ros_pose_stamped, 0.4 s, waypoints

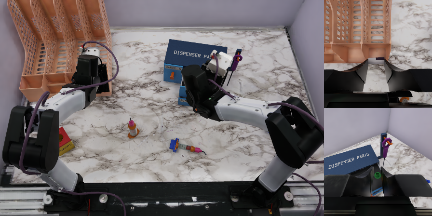R 389 -180 161, 82 -56 -16, -56 -83 -1, 24. L 410 263 82, 78 7 -62, 8 -100 0, 50. Camera -178 32 917, 50 -1 -87, -2 -100 1
right_pose: {position: {x: 0.3889, y: -0.1797, z: 0.1608}, orientation: {x: 0.726, y: -0.227, z: 0.622, w: 0.190}}
right_gripper: {position: 0.0245}
left_pose: {position: {x: 0.4102, y: 0.2632, z: 0.0817}, orientation: {x: -0.900, y: -0.038, z: -0.434, w: 0.019}}
left_gripper: {position: 0.0499}

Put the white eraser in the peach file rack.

right_pose: {position: {x: 0.3890, y: -0.1797, z: 0.1610}, orientation: {x: 0.726, y: -0.226, z: 0.622, w: 0.190}}
right_gripper: {position: 0.0234}
left_pose: {position: {x: 0.4224, y: 0.2626, z: 0.0656}, orientation: {x: -0.896, y: -0.037, z: -0.442, w: 0.018}}
left_gripper: {position: 0.0088}
